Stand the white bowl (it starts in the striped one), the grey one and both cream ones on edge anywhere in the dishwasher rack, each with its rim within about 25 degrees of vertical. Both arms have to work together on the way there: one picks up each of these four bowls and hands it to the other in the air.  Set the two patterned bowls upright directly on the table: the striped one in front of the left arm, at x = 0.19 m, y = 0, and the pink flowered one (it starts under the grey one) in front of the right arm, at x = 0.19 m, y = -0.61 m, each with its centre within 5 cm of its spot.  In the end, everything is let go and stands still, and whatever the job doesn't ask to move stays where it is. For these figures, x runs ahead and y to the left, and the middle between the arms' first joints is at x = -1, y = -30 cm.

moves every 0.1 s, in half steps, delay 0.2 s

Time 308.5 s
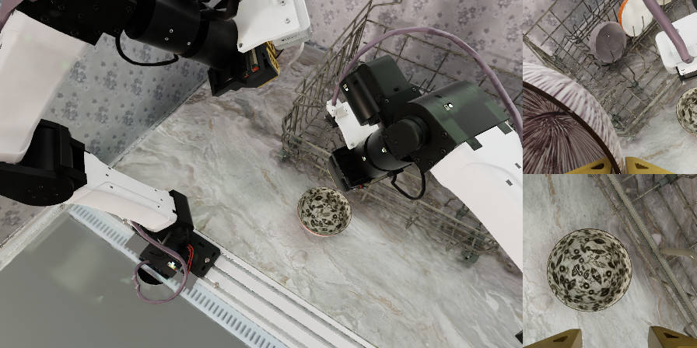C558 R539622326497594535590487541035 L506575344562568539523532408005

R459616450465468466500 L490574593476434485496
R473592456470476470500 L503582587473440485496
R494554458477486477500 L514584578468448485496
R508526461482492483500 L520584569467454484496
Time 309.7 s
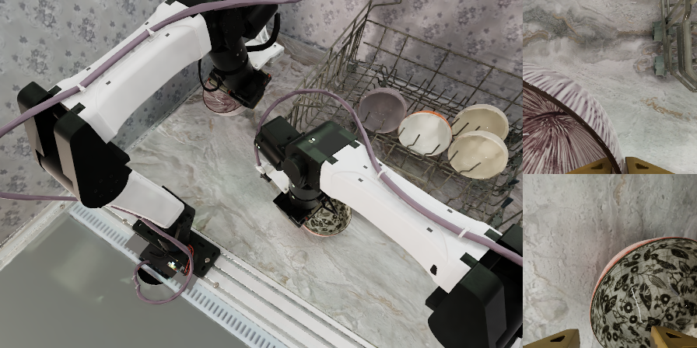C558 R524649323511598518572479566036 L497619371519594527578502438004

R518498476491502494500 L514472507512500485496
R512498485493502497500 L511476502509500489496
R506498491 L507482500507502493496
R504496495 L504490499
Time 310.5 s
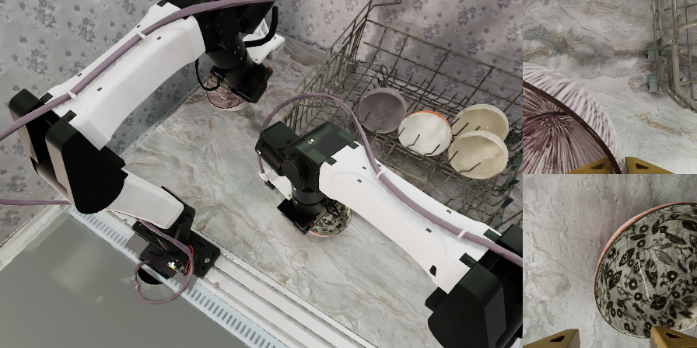C558 R527649319516598512572480567036 L498616372525591532579499439004

R498496501
R498496501
R498496501
R497494502
R497494502
R497496502
R498498504
R498498504
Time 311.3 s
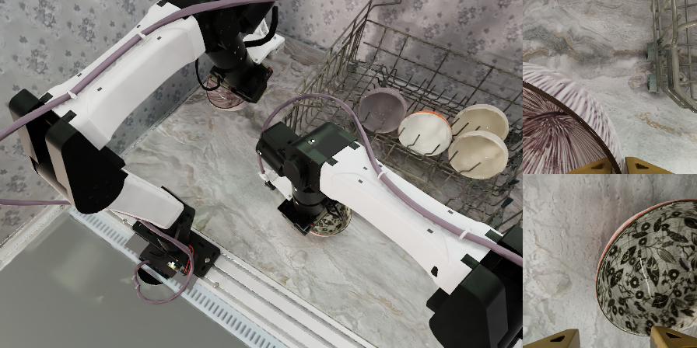C558 R527649318515598512572480567036 L498616372525591532579499439004

R498500504
R497500502
R498500504
R498500504
R498500504
R498508501504502499500
R501518497507502500500
R503542498509504499500
R503558501511504498500
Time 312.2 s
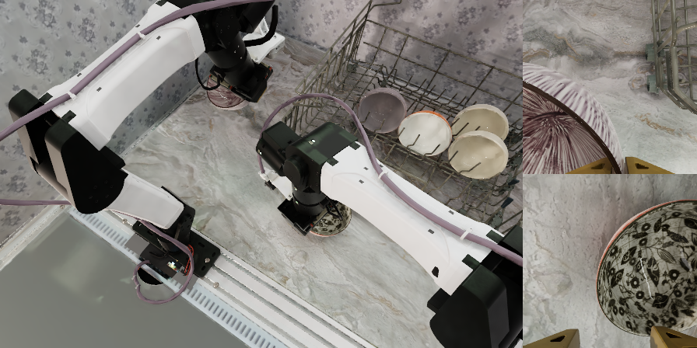C558 R527649318515598512572481566036 L498615372526591532579499439004

R503570512511502498500
R506574520509502496500
R505560525509500496500
R509550528508500494500
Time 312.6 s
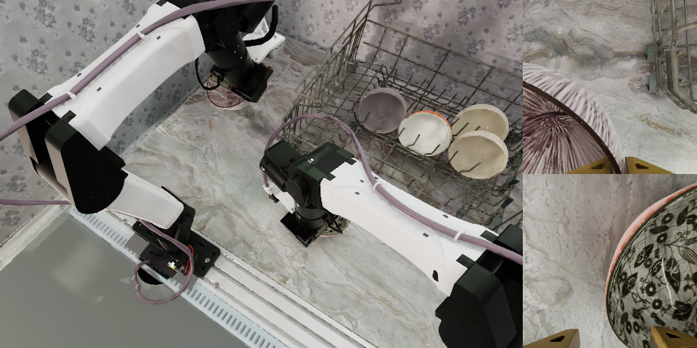C558 R529658316516598511573480565036 L498615372526591532579499439004

R508538523506500494500
R511534517503500493500
R513532513502498492464
R514532510501498490464
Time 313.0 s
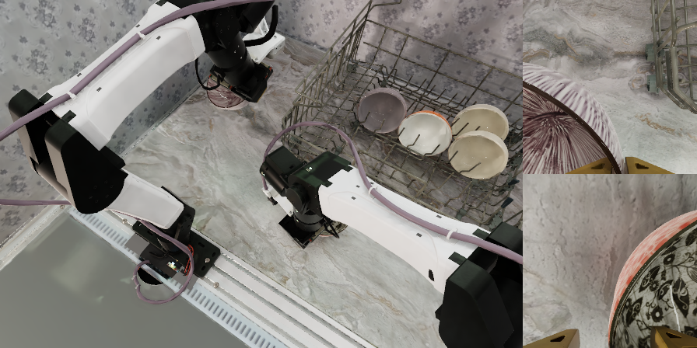C558 R528662318514598515574480565036 L498615372526591532579499439004

R514530507498498489485
R513532498494500492500
R512532497494500492500
R512530497494500492500
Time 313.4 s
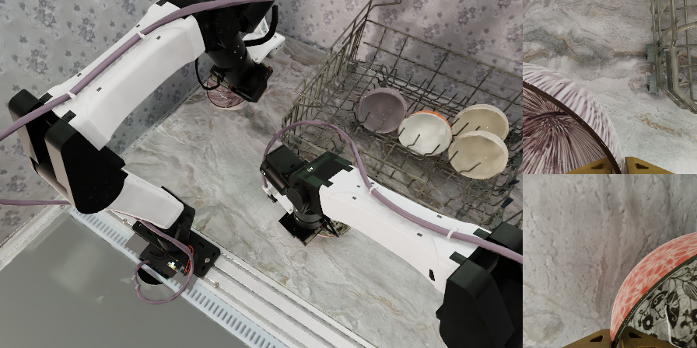C558 R528662319514597518573477564003 L498615372526591532579499439004

R504516488493502493498 L490514482499506506496
R493500478491504494498 L479528466498514511496
R484486472491504494498 L462558436496526519496
R477470465492504496498 L446588413492536532496
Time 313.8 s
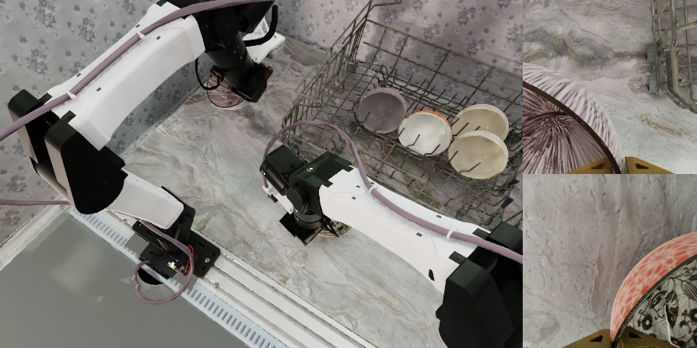C558 R529662320516597518573476564003 L498615372526591532578500438004

R470446460493504497498 L441618402487546542496
R464422457 L440632403486550551496
R466402453498500504498 L441642417485548556496
R478396445498498504498 L446642430484546559496
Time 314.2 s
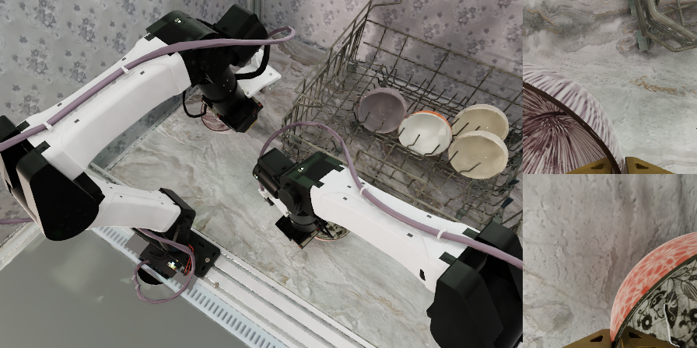C558 R527662317519597515573476564003 L495623361524593527567504426004

R511408416489494502498 L454620454490536553496
R535404394488492503498 L462600472494528545496
R571402380489494505498 L473564492500516532496
R597406372490494507498 L477540501502508521496
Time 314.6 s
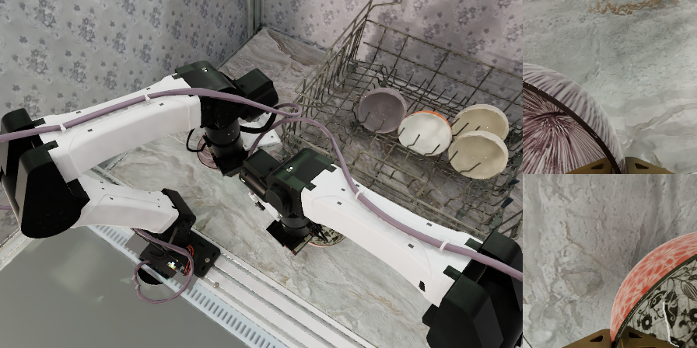C558 R524654310519598511571479567003 L489645347505599513542510410004

R618424377492500506498 L478524503503502515496
R626440386493504507498 L476522500501500516496
R636454398496514508498 L473522496500500517496
R643464404497520507498 L472524495500500517496
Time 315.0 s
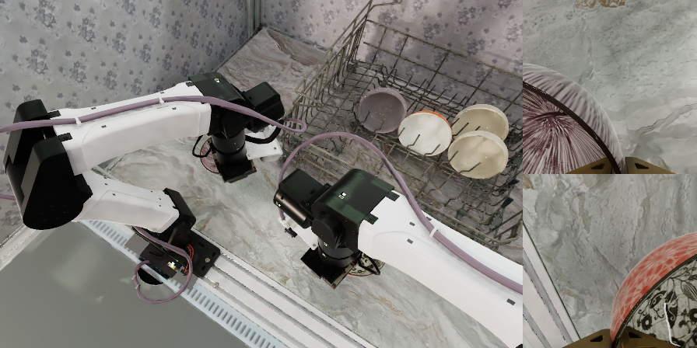C558 R538646292518598505571484568003 L490649347501599514537513408004

R646476409500530507498 L475520495498500516496
R647486413504534507498 L481512496499500510496
R645502429507540503498 L489504498499500506496
R642514443511542498498 L493502497
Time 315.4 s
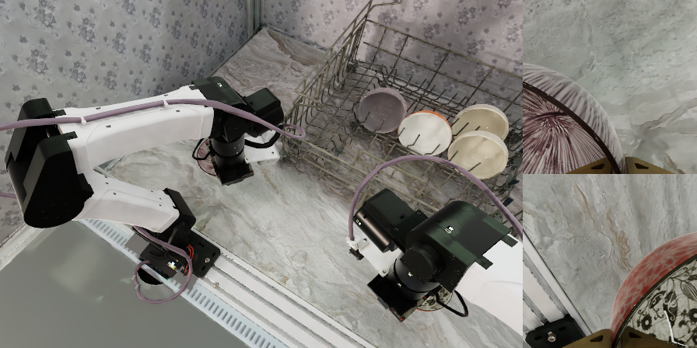C558 R562644279515599501582487556003 L488651347496599514536515408004

R629524469512536492498 L496502498
R621530493515528487498 L498502497
R596524524520514484498
R580518540524504482498
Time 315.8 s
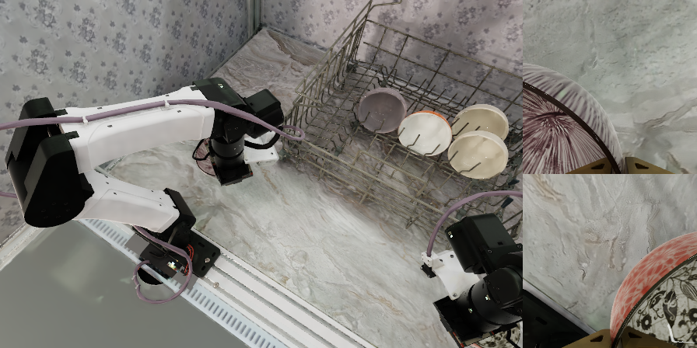C558 R586650269515599496595487529003 L487652347495599515536515408004

R550500541523494484498
R529490536518492488498
R515484526515494490498
R511484519512496492498
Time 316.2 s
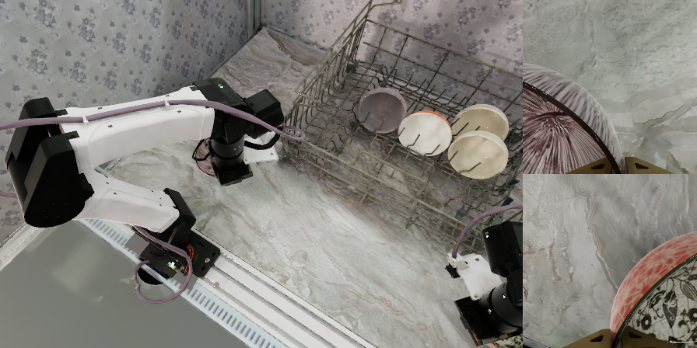C558 R596655270519598498596481522003 L487652347495599515535515408004

R510484515510496493498
R509484513510496493498
R508484512510498493498
R507484510508500494498
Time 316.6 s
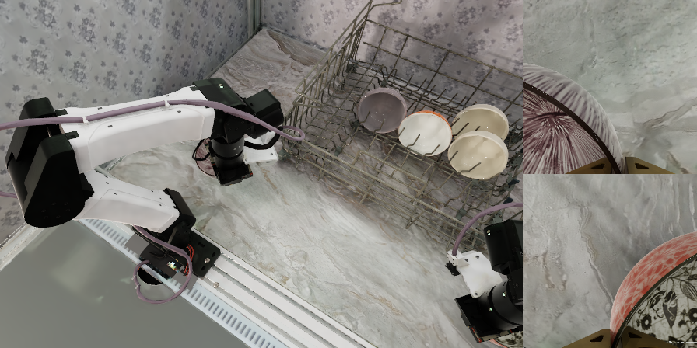C558 R597655272521598500595480524003 L487652347495599515535515408004

R504486509508500497498
R503488508506500498498
R501490509
R500492507
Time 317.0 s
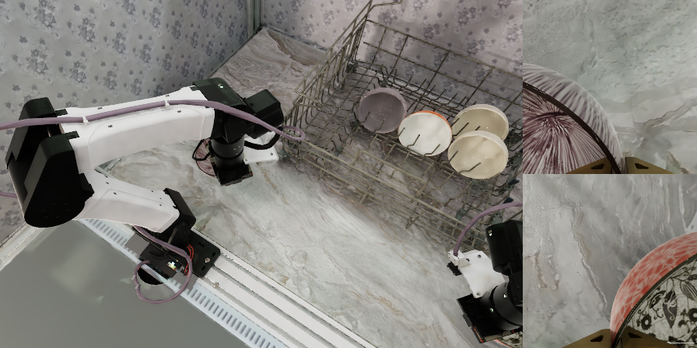C558 R598654272523597502595478524003 L487652347495599515535515408004

R500494507
R501496504
hold
hold
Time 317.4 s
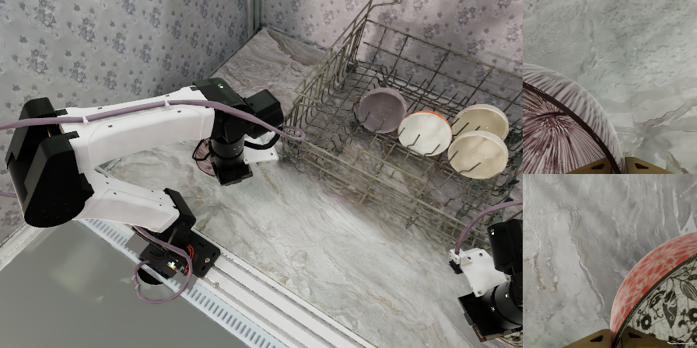C558 R598653273523597503594477523003 L487652347495599515535515408004

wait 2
R492512503503500508498 L500510500499498498496
R486524505504500517498 L499518503499498496496
R486538505505502521498 L504534502498498494496
R486552500503502522498 L514540507499500488496
R484560494499500520498 L522540512502500484496
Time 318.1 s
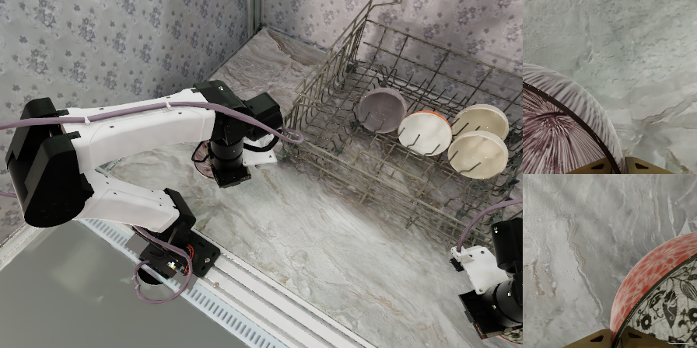C558 R599653274522597506595478522003 L485654346493599513535515407004

R484558494500498517498 L526536517503500483496
R483550497500498514498 L527528518504498485496
R483544497499498513498 L524520518504498485496
R485534496498498511526 L523512516504498488524
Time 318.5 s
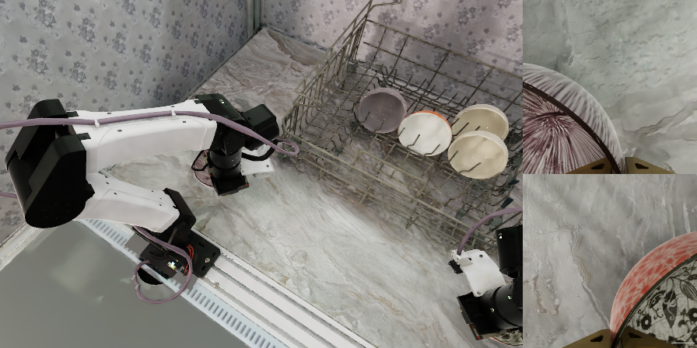C558 R599659274517598508596482521003 L485661345494599511534513407004

R486528493495498511526 L519508514503498491524
R486526490495498511518 L516506513503498491518
R484528484492500510500 L514504510502496492500
R483528482491500511500 L511506509500496493500
